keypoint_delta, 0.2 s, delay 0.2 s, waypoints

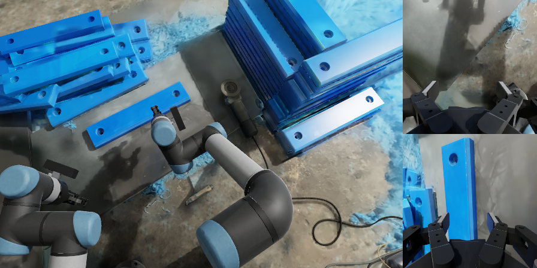R -173 1048 435, -19 83 53, 37 56 -74, 56. L -420 903 96, 0 100 -2, 95 -1 -32, 85. Camera 1209, 0 94 33, 100 0 0

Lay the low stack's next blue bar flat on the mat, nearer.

R627458477511532474515511452
